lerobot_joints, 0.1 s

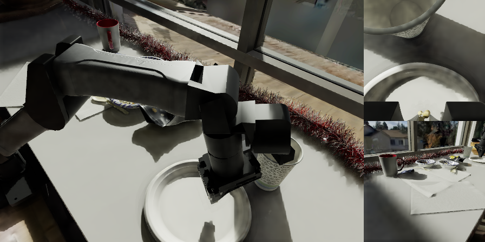R joints -55 141 140 -75 -6 -28, 283 -406 42, 23 -13 -96, -43 -90 2, 15. Camera 58 -543 476, 51 53 -67, 74 -67 3
{"j1.pos": -54.8, "j2.pos": 141.2, "j3.pos": 140.1, "j4.pos": -74.7, "j5.pos": -6.3, "j6.pos": -28.5, "grip.pos": 20}

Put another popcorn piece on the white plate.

{"j1.pos": -55.7, "j2.pos": 142.3, "j3.pos": 138.0, "j4.pos": -73.7, "j5.pos": -7.4, "j6.pos": -29.6, "grip.pos": 19}
